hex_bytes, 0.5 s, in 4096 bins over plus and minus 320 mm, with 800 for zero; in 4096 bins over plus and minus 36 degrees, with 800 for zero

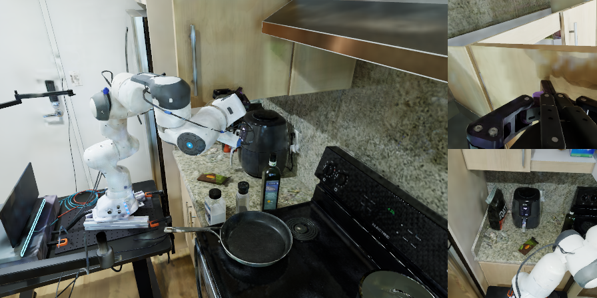R 51 289 943, 39 -10 92, -91 -23 36, 0. Camera 920, 0 47 88, 100 0 0

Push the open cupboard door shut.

8548E09479047B77EAFFD
